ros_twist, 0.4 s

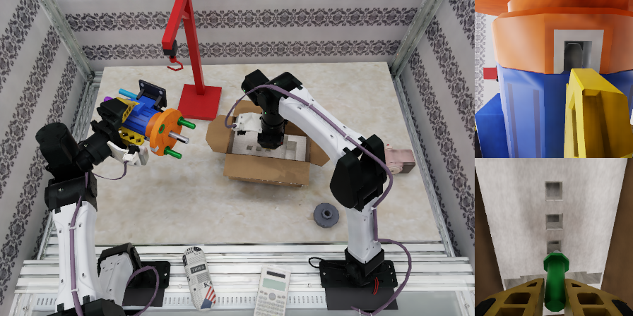R 337 -75 156, 11 0 -99, 98 -15 11, 12. L 289 254 329, 80 -58 -14, -13 6 -99, 86. Camera -169 3 956, 49 2 -87, 0 -100 -2

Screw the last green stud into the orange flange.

right_twist: {linear: {x: -0.001, y: 0.000, z: 0.001}, angular: {x: 0.00, y: 0.00, z: 0.00}}
right_gripper: {position: 0.000}
left_twist: {linear: {x: 0.000, y: 0.000, z: 0.000}, angular: {x: 0.00, y: 0.00, z: 0.00}}
left_gripper: {position: 0.046}
